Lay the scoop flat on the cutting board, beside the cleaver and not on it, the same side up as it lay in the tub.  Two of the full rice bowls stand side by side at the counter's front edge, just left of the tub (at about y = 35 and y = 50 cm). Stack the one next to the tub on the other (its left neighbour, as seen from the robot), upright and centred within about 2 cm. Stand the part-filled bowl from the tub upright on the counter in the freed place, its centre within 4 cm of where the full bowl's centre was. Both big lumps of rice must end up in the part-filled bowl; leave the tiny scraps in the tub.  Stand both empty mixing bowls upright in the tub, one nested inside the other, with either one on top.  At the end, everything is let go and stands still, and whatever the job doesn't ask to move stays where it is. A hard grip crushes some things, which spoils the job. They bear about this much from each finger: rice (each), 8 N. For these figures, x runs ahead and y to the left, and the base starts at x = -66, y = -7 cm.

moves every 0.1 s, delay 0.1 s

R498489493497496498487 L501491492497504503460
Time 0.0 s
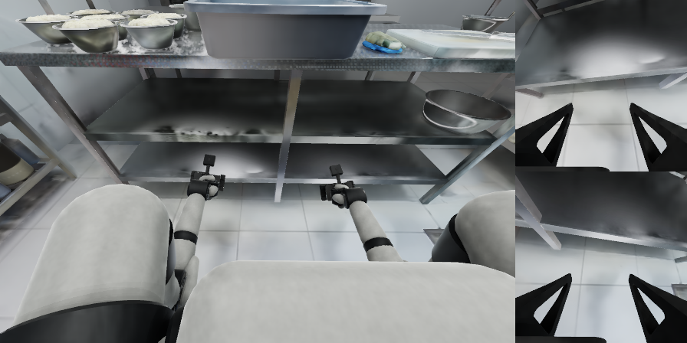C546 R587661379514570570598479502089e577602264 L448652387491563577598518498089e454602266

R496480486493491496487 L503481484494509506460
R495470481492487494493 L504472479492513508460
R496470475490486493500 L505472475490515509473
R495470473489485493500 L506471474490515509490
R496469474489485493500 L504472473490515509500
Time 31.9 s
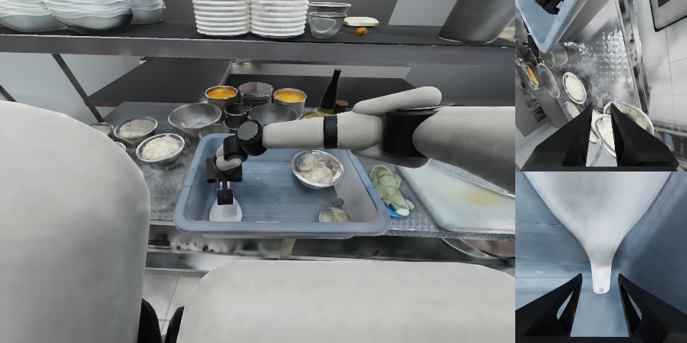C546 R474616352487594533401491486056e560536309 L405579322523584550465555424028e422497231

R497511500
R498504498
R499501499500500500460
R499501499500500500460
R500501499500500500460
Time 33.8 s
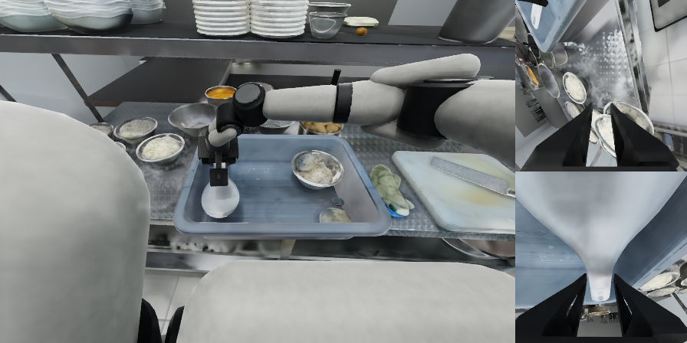C546 R473590350487594531401491485042e566524306 L405579322523584550465555424028e422497231

R548464499501513500490
R565479501501519500490
R574491498501520499490 L512499502500501500500
R573494498501520499490 L524500504500502500500
R570492496501519499490e545487466 L542500506500504500500
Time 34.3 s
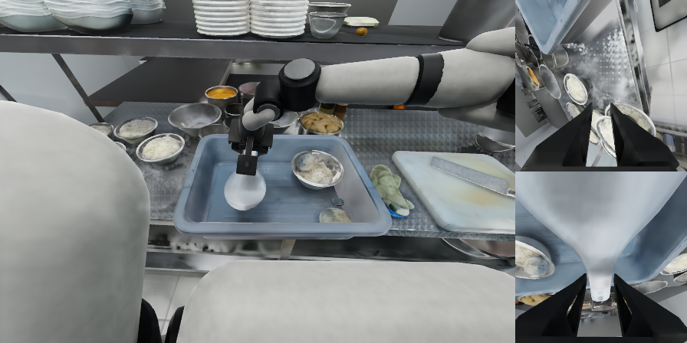C546 R503582348496594533401491513042e586514295 L411578324524583550464556425028e422497230

R570491497501519500490e542489462 L550501506499504501500
R571494496501519500490 L559501507499505500500
R572496495500520500490 L560500508500505500500
R569494494500519501490 L561501509499505500500
R568490496502519501490 L564502509499506500500
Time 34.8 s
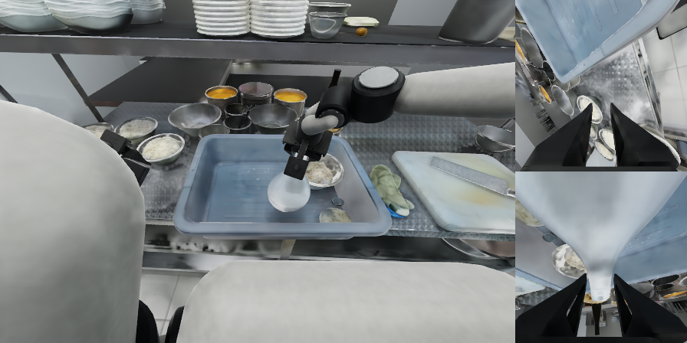C546 R538582345508594532410492544042e604509276 L440578329527584548457555428028e422498229

R569491496502520500490 L565501510499506500500
R569492495501519500490 L564501510499506500500
R567492495502519500490 L565501510499506499500
R568492495502519500490 L565500511500506499500
R568493495501519501490 L566502510500507500500
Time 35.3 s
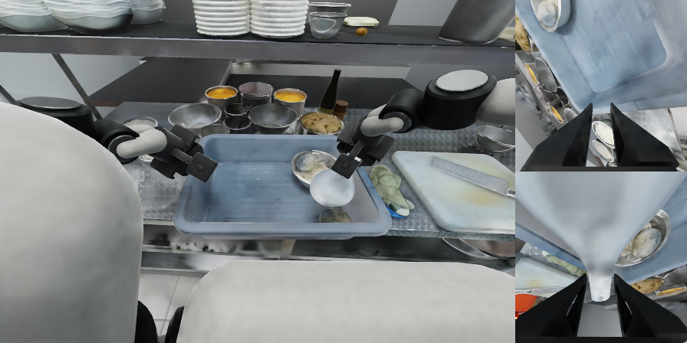C546 R572582341518594528429493570042e611505256 L472578334531584545451555432028e418504241

R572492496502519500490 L566505509500507500500
R571493495501519500490 L565510509499507500500
R569495494501519501490 L564512509499507500500e508523560
R568497495501519500490 L559514508500507500500e516517557
R568501494501519500490 L553511512502506501500
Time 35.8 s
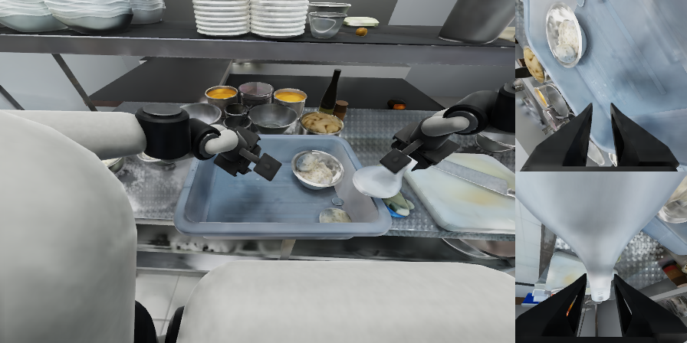C546 R608582338527594521456493590042e613504245 L503585337536585538444552435028e418517266

R564504495501518501490 L550513512503506500500
R562505496501517501490 L548521508500506500500
R558508496501516500490 L545527505498505500500e528521542
R556510496502516500490 L544527506499504500500e531520539
R554513496501516501490 L536520505501504500500
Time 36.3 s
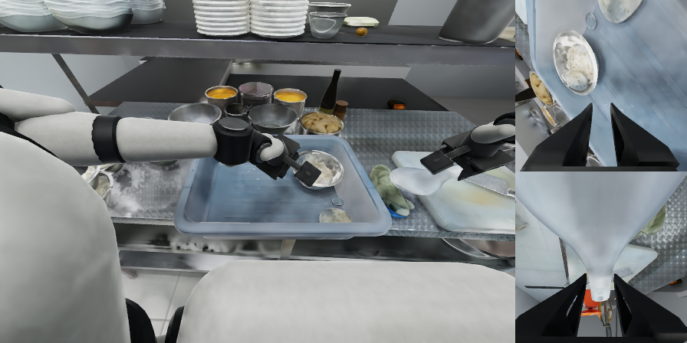C546 R639588334532594512485493599042e614506246 L526594342538585536439552440028e428527287

R555513498501517501490 L530513504501504500500
R551516500502516501490 L514509503
R549519500502515501490 L502505503
R551520498501515500490 L498503501
R551519498501516500490 L497503501
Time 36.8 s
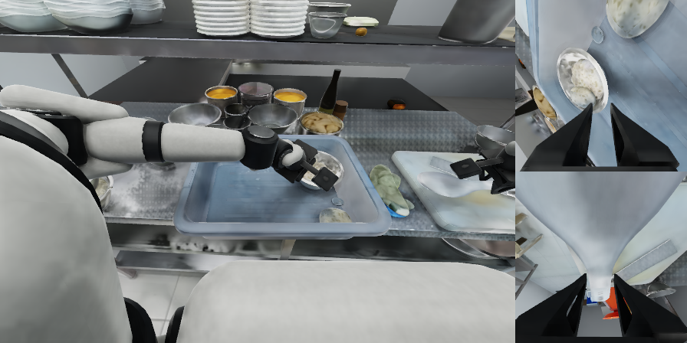C546 R669597330536593502515492599042e616513255 L535596343541584535438554443028e435531294

R546519499501514502490e506528525 L497503502
R543519501501513502490e505532526 L497503502
R533519495499510501490 L498502501
R522518492498508501490
R507506502500503501490
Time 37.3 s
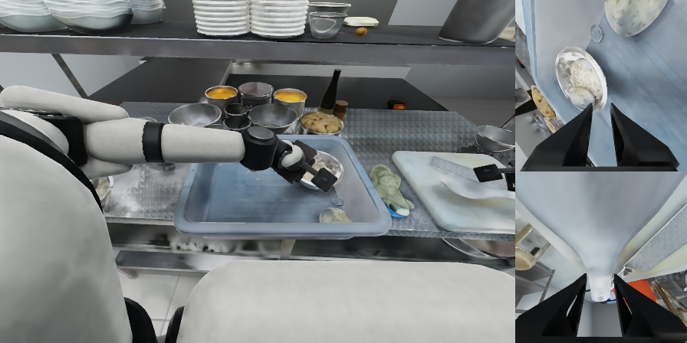C546 R690607327535594495536492593042e618524266 L534597343540585535437553443028e435532294

R500497507
R498494506
R499494505
R499494504
R499494505
R499495505
R499495504
R500496502
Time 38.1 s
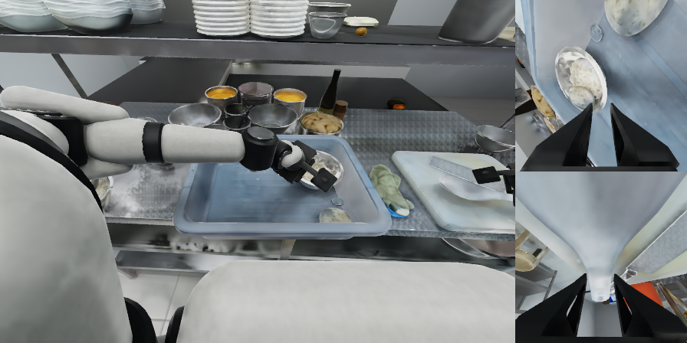C546 R690607329535594495536491593042e617526268 L534597343540585536437553443028e435532294

R500498501
hold
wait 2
R500506500 L501508502
R500513500 L502517504
R500519499 L506520504
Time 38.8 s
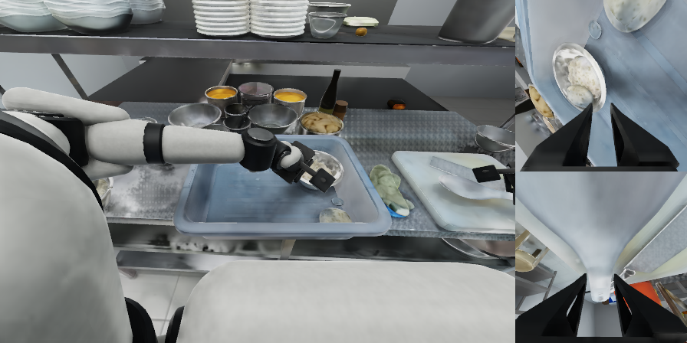C546 R690607330534594497536490593042e617527268 L533601345538585536438552442028e436533294

R501523496 L511515503
R501522496 L512512505
R501521498 L512513504
R501513498 L509507501
R501508497 L507500498
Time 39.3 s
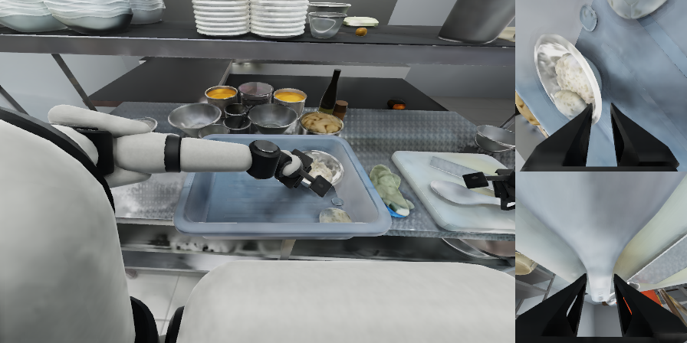C546 R689616330534594496536491593042e617531270 L536609347538585536438552441028e439538297

R502503497499500500527 L505497499501501498473
R502502497499500500527 L504496499501501498473
R502503497499501500524 L503498498500501499487
R501504497499501500505 L502499498500500500493
R500503497 L502499499500500500493
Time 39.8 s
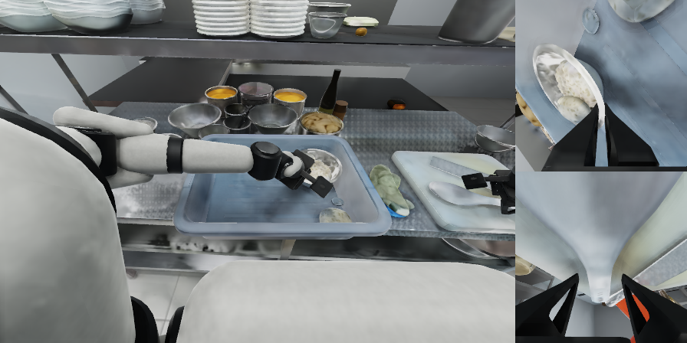C546 R690616330534594496536491593067e617531271 L536608348539584537438554443009e439539297

R500501497 L501499499500500500493
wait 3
R496489500
R492478500
R485468506501499500523 L500485499
R484463505502499500523 L498471499
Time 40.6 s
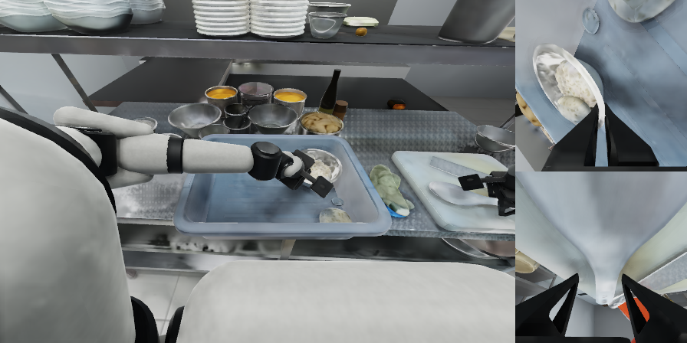C546 R685612329533594494535494593077e617527267 L537608347539585536438553442009e439537297

R468468501501498502512 L497454501
R453472498499497504500 L496439511503499498493
R442473498499496505500 L492434513504499498493
R440471499499496505500 L488439509504500499493
R440472497499496505500 L474448506503497500493
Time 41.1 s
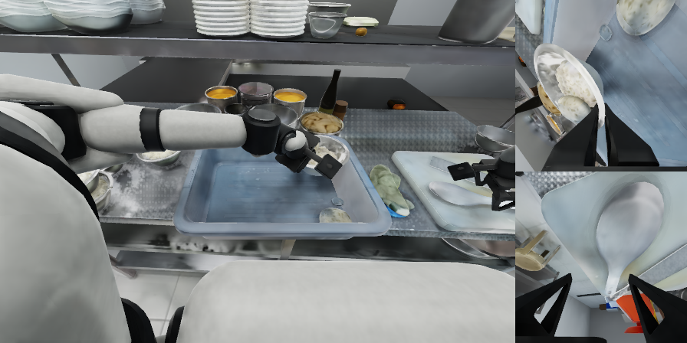C546 R660601327527596491529501596089e617514256 L534585345539586534437552442009e433527291

R439473497499495505500 L463451507503493500493
R438474496498495506500 L446464509503487500493
R437474496498496506500 L436476508503484500493
R437474496499496505500 L430486507502484500493
R436476495499495506500 L428487509504484500493e482472446
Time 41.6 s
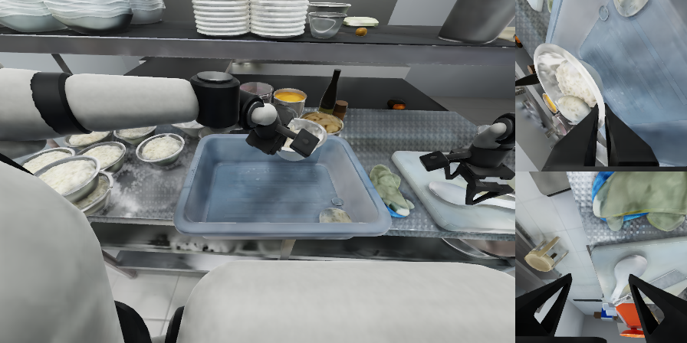C546 R628591324518598488520508598089e615506247 L508574345531587539449550430009e423515274

R436477495498495506500 L429487506505484499493e488472444
R437478495498495505500 L431487501505484500493
R437485497498495505500 L430487498504484500493
R437491498498495506500 L433488493504485500493
R440498498497495506500 L433489489504485500493
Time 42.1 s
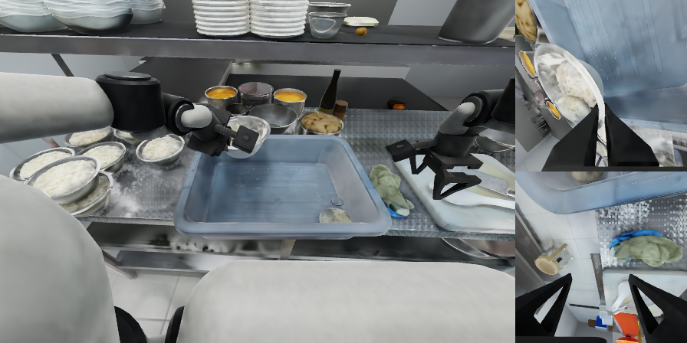C546 R597583321509598484512515598089e613504247 L474574342520586547469551420009e418505248

R444502498497495505500 L433489486504485500493
R445506499498495505500 L433489483504485501493
R444509499498495505500 L433489482504485501493
R446512500498495505500 L432491482504484501493
R446515499498494505500 L430493483504483501493
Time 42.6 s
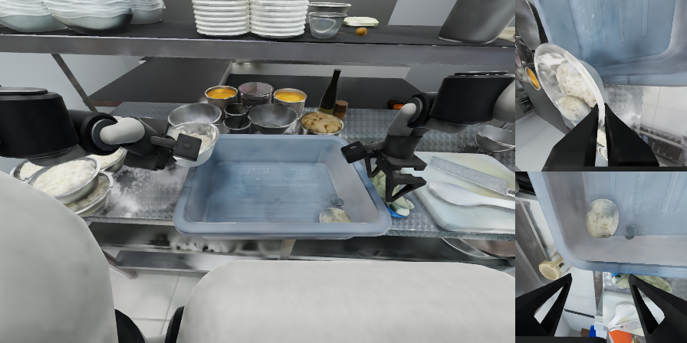C546 R571587320503598479504521598089e612507259 L444574331508586550489551414009e422501226

R459522498499496504500 L436504484503484501493e509504474
R471527497500497503500 L445513487503486501493e505506484
R486532495 L460520494504493502493
R493535493 L469520502506499503493
R498532495 L479532500503500501493
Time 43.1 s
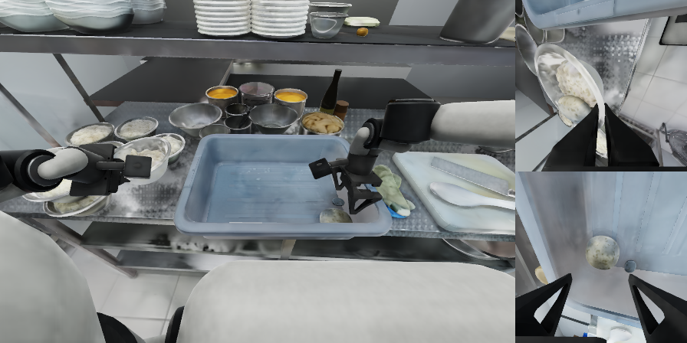C546 R558601318499597478499522597089e611515270 L420585324498585552504552415009e424502220

R499529497 L482538499
R502516501 L488531502
R501505501 L490521506503501502493
R501499504 L493506507504501502493
R501498504 L495497506503501501493
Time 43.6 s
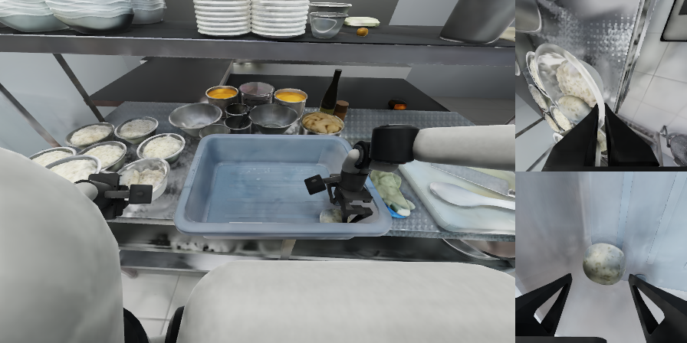C546 R558609316499597477499523597089e611519273 L415603321498586550505550414009e420504228

R502498504 L495491506503500501493
R502498504 L494490507504500502493
R501499503 L494490507504500502493
R501499502 L494490507503500502493
R501499502 L494492505
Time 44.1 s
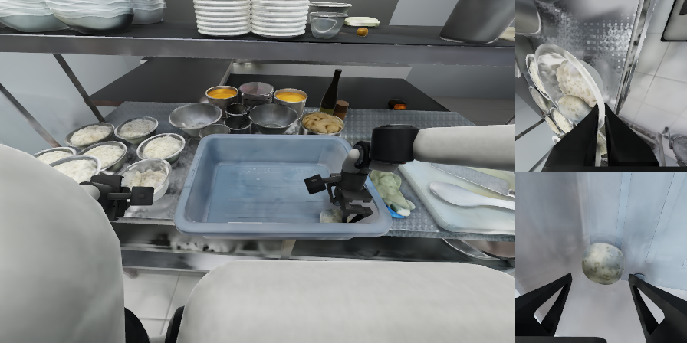C546 R558609317499597477499523597089e611519273 L416602322499586551504551414009e420504229

L495494504
L497497501
L499498501
L500498501
L500498501
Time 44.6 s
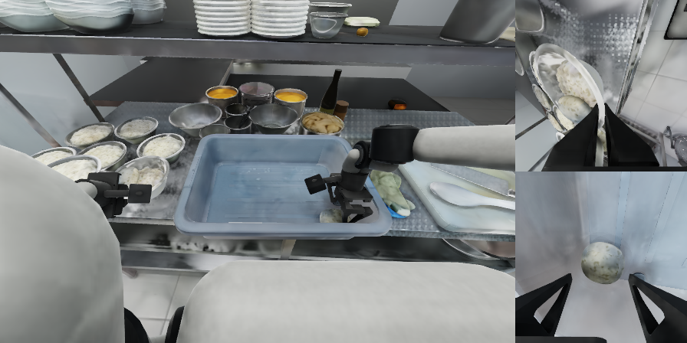C546 R558609317499597478499522597089e611520273 L414601323498585553504553415009e420504230

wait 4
R499506500 L500507500
R499512500 L499515500
R499515499 L500521500
R499516495 L501523499
R499513495 L501523499
R499511496 L500522499
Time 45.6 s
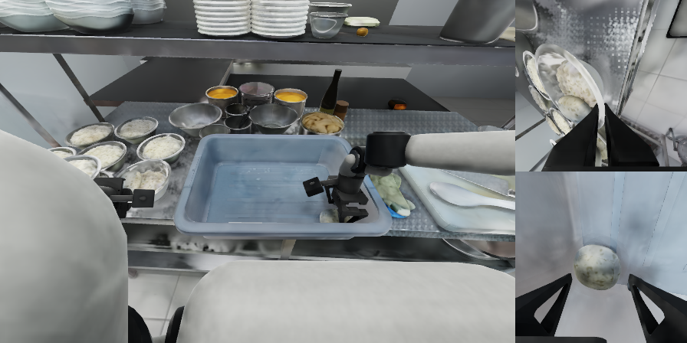C546 R558614318499598479499521598089e611522275 L413608324497585553503553416009e418506234

R500507500 L501515497
R500503503 L502508497
R500501506 L502503498500499499521
R499500507 L501503497500499499521
R499499507 L501504496499499499516
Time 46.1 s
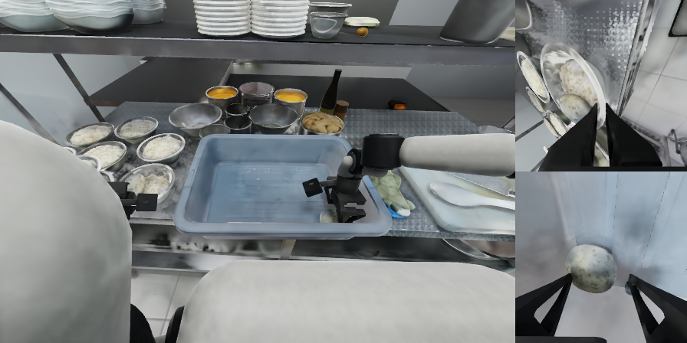C546 R559616321500598479500521598089e610524277 L413610325497584555502555416026e418507237

R499500506 L502506495
R499500507 L502495488
R498499507 L501481483
R498499506 L500471481
R499500507 L498467484
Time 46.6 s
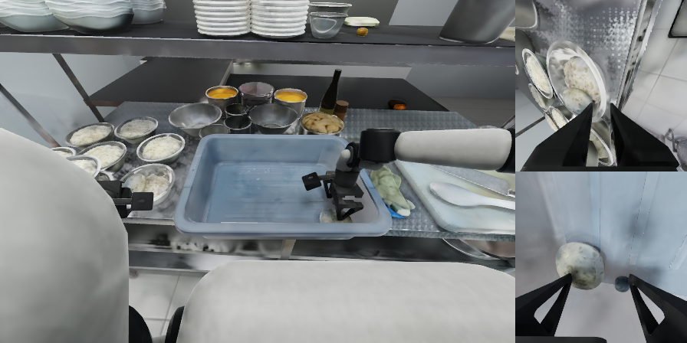C546 R559615326500598479500521598089e609524278 L413604321497584554505554416028e420505229

R499500504 L497460488501501500500
R498500499 L494453492502502500500
R498497493500502500500 L489449502503502501505
R499494489502505500500 L488451507503501501505
R498495484504505501500 L486458519503502500500
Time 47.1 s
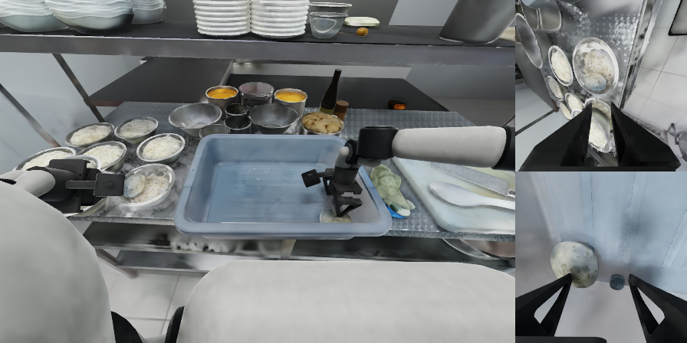C546 R558614327500598482502518598089e609524278 L409581319497582557502558418031e426501217

R502497482504506501500 L482463529503502499500e494494515
R501500486502504501500 L478470536502501499500
R499502491 L484480536500502499500
R499501494 L489490528
R498501494 L493490523500502499500
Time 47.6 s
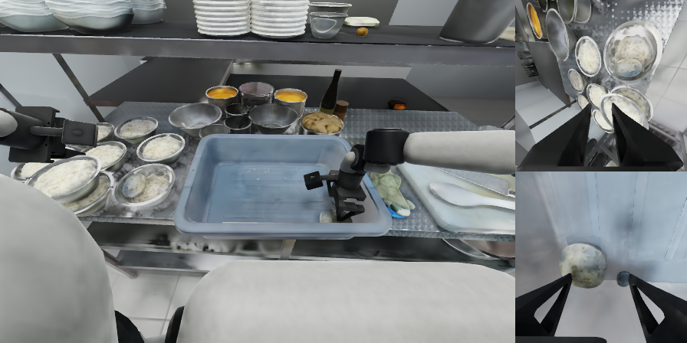C546 R559613324499599488507512599089e611523275 L398564336498578562501562422032e423500223

R498501494 L498496511
R497501494 L500503501
R499500496 L502504498
R500500498 L502504498
L502504498
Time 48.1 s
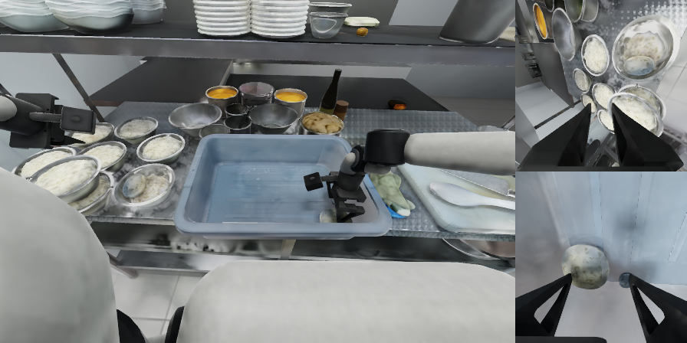C546 R559613323498599487507514599089e611523275 L398562340499577564500564423032e421500226

L502503498
L501502499
L501501499
hold
hold
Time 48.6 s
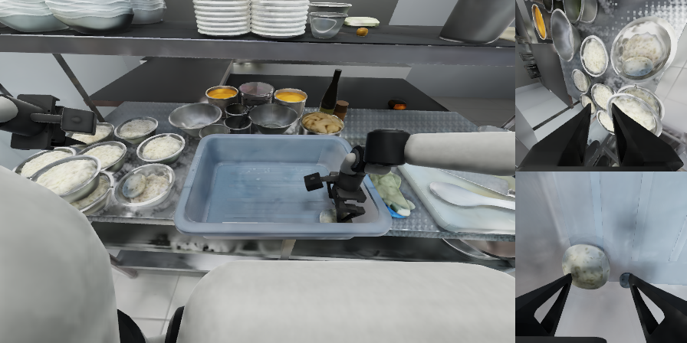C546 R559613323498599486507514599089e611523275 L398563339499578563500563422032e421500227

hold
R499500493497497500500
R497501487494494500500
R497501486494493500500
R498499493497494499500
R500502497499496499500
R500505499
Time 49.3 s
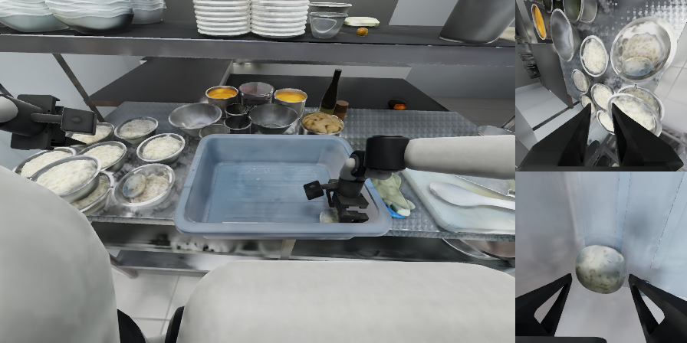C546 R559615316499597477501523597089e611523275 L398563339499578563500563422032e421500227

R500505502
R500506502
R500505502
R501503502
R502502506
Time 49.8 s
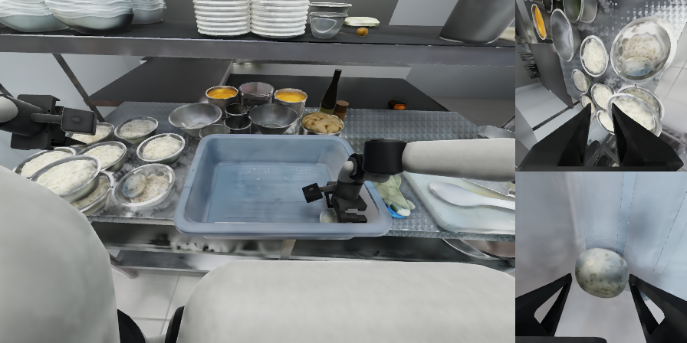C546 R558616316499597477499523597089e611524275 L398563339499578563500563422032e421500227

R503502510
R502501513
R501499513
R501498514
R502499515
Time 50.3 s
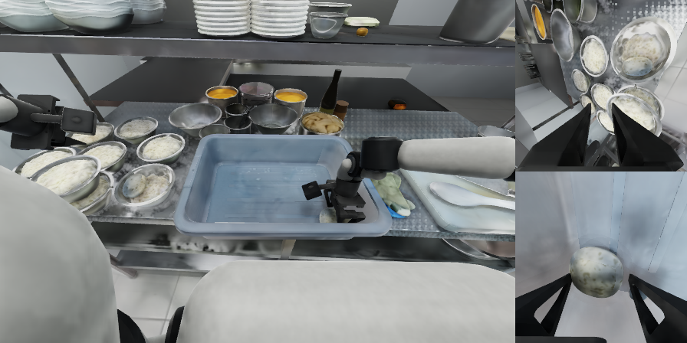C546 R558617319499597476499524597089e610525277 L398563339499578563500563422032e421500227

R503499517
R503499517
R503499513
R502499508
R503496505503502499500
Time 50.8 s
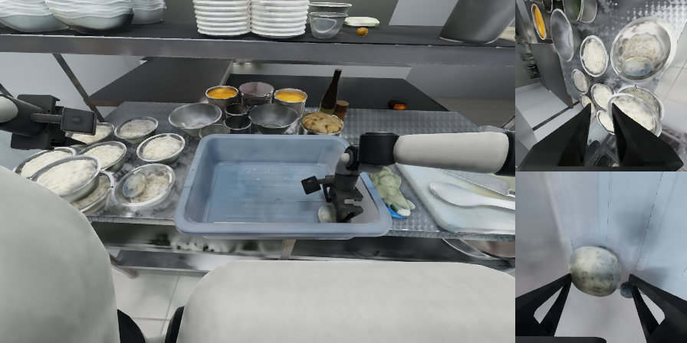C546 R559617322499597476499524597089e610525278 L398563339499578563500563422032e421500227

R503492503504504499500
R503491500507506499500
R503491496508507500500
R503494499506504500500
R503498501
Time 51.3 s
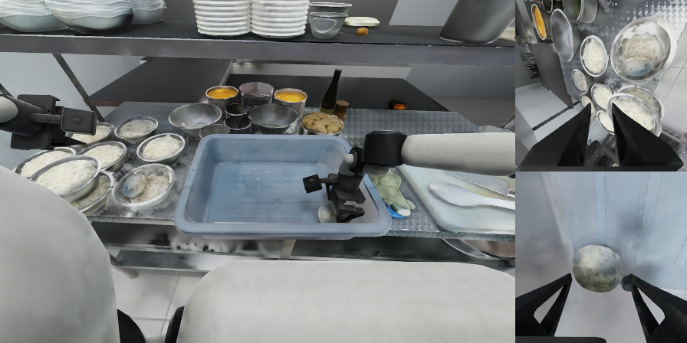C546 R559614321498599485506515599089e611524275 L398563339499578563500563422032e421500227

R502499502
R501499502
R500499502
R500499502
R500499502
hold
R500500499
R500502497
R499503495
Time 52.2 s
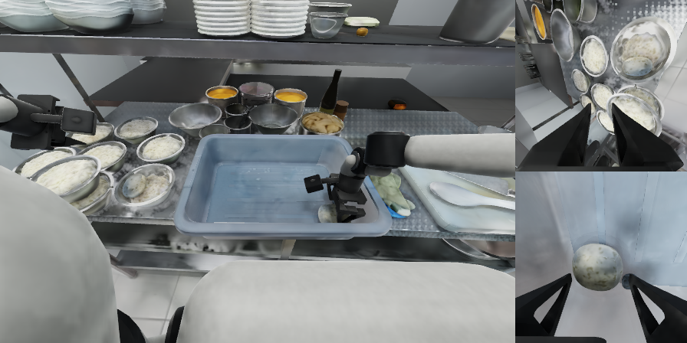C546 R559614322498599486506514599089e611524275 L398563339499578563500563422032e421500227

R500503494
R500504494
R501506494
R501508496
R501509497
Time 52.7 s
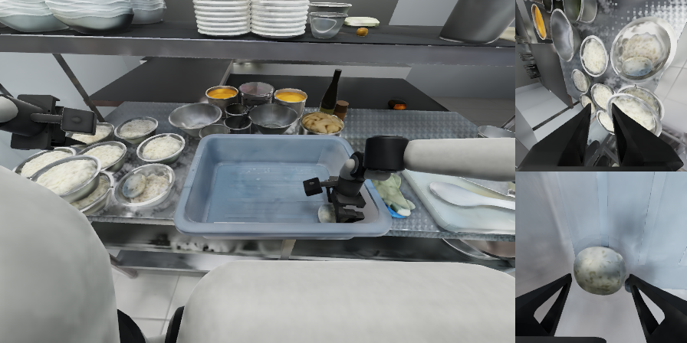C546 R558616320498599486507514599089e612525275 L398563339499578563500563422032e421500227

R501509498
R502510499
R504507501e497499504
R502504501e497497503
R501499501500500499493
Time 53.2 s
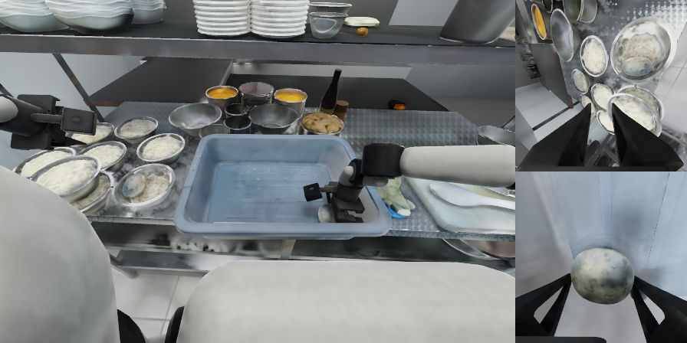C546 R559620319498599485508515599089e612526275 L398563339499578563500563422032e421500227

R501498502500500499493
hold
hold
hold
hold
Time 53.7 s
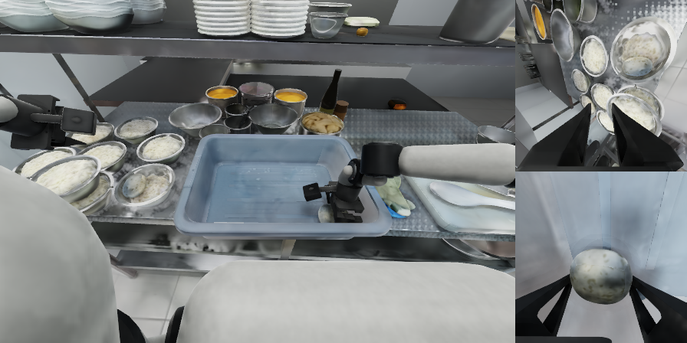C546 R559620319499599486508514599084e611525276 L398563339499578563500563422032e421500227

hold
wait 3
R500489501
R500478502
R498469505
R497467505
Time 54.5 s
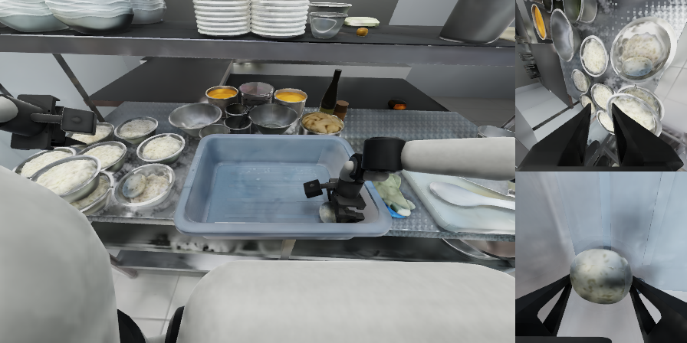C546 R559614319499599484507516598084e610522275 L398563339499578563500563422032e421500227

R496461509
R494456510
R491452512
R489452512
R478458512501500501500
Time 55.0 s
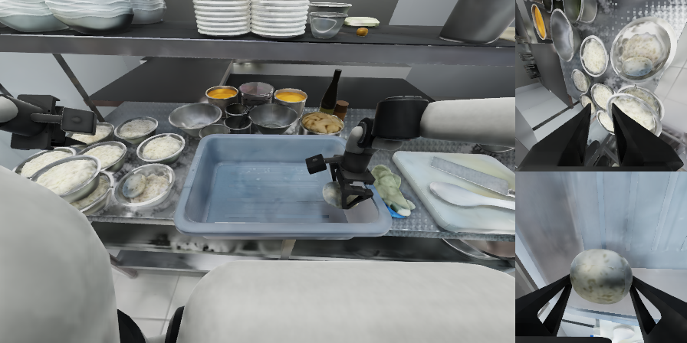C546 R557594324499599484508516598084e608514275 L398563339499578563500563422032e421500227

R468463513502500502500
R452478513501501504500
R442489512501502505500
R434497510501501506500
R433503507500501506500e465520543
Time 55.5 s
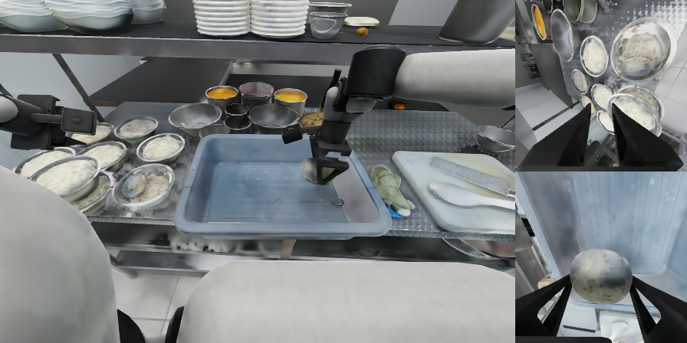C546 R534582331493599487511514598084e598515287 L398563339499578563500563422032e421500227

R434503508500502506500e461521539
R435501510501501506500
R434501509501501506500
R434503507500502506500
R433502507500502506500
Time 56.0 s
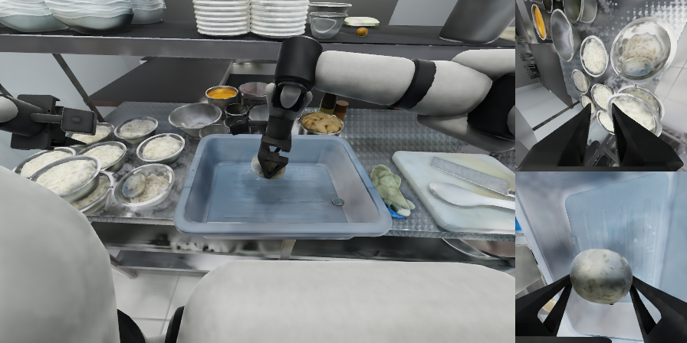C546 R502584336483598488515514598084e577525304 L398563339500578563500563422032e421500227

R433501508501501506500e447515516
R438500508502501505500e450509511
R443498506501501505500
R456497504500501505500
R470499503501501504500
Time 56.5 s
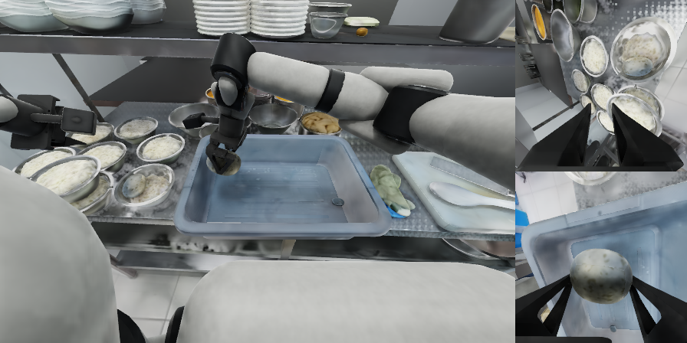C546 R474584339476596489516515597084e556531310 L398563339500578563500563422032e421500227

R485499503
R496499503e497495499
R500499503e500493499
R500497504
R500498503
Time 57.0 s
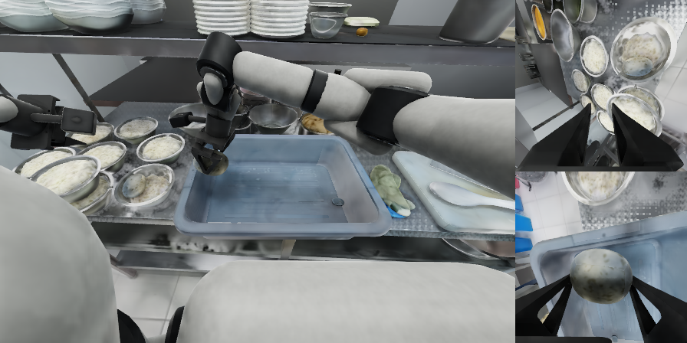C546 R470584340473596490517515597084e551532310 L398563339500578563500563422032e421500227

R500499502
R500499502
hold
B503503505
B505508510
B508512515
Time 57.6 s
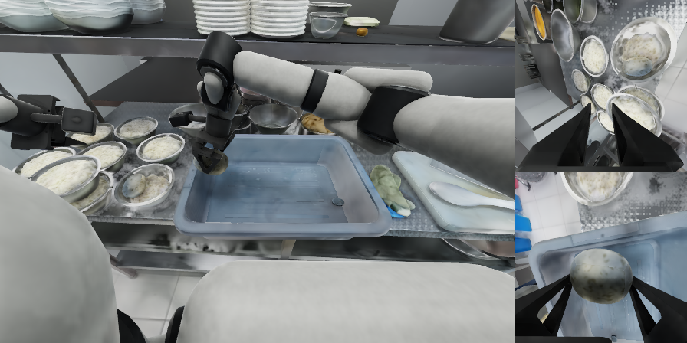C546 R470584340473596490517515598084e550532311 L397563339499578563500563422032e421500226

B509515517
B510516518
B510517519
B510517518
B509517518
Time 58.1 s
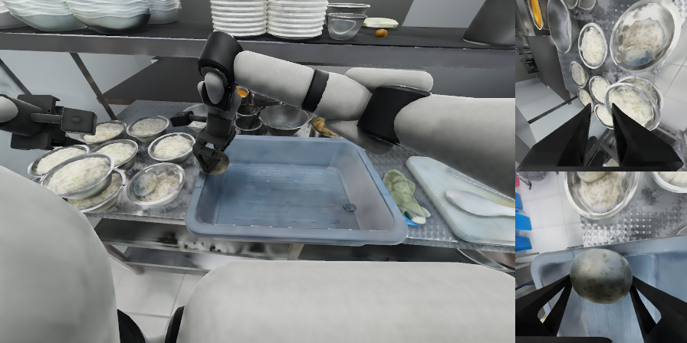C546 R468587340473596490516515598084e549534311 L396565339499578563501563422032e420503226

B509517518
B509516518
B510516518
B510516518
B510516518
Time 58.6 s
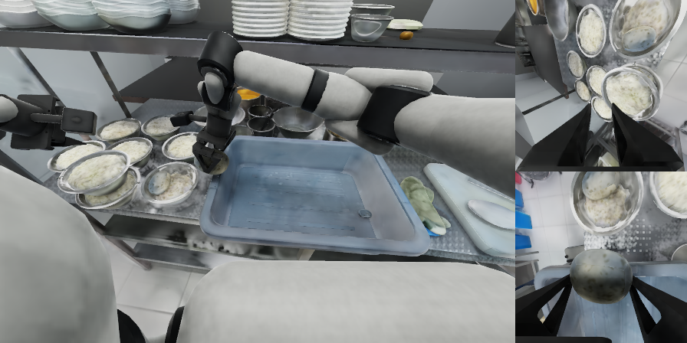C545 R467583342473596490516514598084e548531312 L395562340499578563500563422032e419499227

B510516518
B510517518
B510517518
B510517518
B510516518
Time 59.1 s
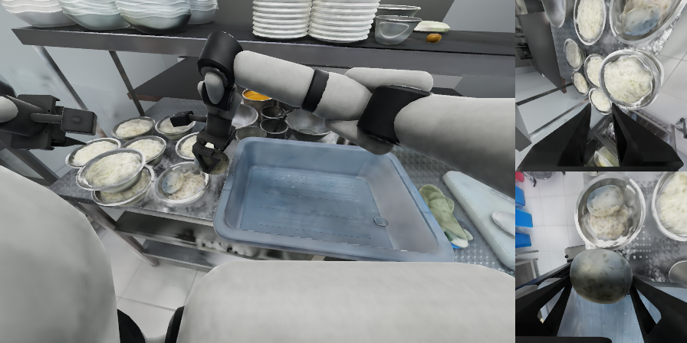C546 R464589342473596490517515597084e545536312 L392567341500578563500563422032e415505228

B510516518
B510516518
B510516518
B510517518
B509517518
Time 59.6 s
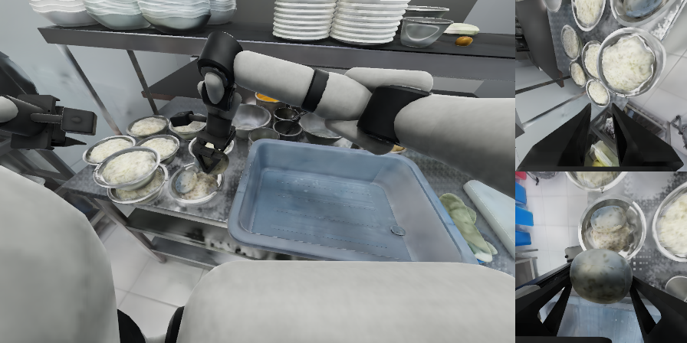C546 R468585341473596490516515598084e550532311 L396564340499578563500563422032e420501227

B507512512
B505508507
hold
hold
hold
